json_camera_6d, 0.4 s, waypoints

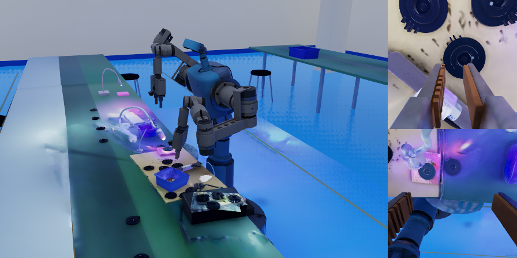R -197 -141 2024, -1 94 33, -42 -31 86, 64. L -84 137 1837, -15 92 37, 21 -33 92, 14. Base. Head 0 66. Camera 827, 0 -94 -34
{"right": {"position": [-0.197, -0.141, 2.024], "rotation": [-0.909, 0.134, -0.394, -0.416, -0.307, 0.856], "gripper": 0.064}, "left": {"position": [-0.084, 0.137, 1.837], "rotation": [-0.966, -0.217, 0.143, 0.210, -0.331, 0.920], "gripper": 0.014}, "base": [0.000, 0.000, 0.000], "head": [0.000, 1.151]}

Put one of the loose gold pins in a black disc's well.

{"right": {"position": [-0.197, -0.141, 2.024], "rotation": [-0.910, 0.133, -0.394, -0.416, -0.307, 0.856], "gripper": 0.062}, "left": {"position": [-0.086, 0.144, 1.820], "rotation": [-0.985, -0.165, 0.051, 0.106, -0.344, 0.933], "gripper": 0.013}, "base": [0.000, 0.000, 0.000], "head": [-0.001, 1.150]}
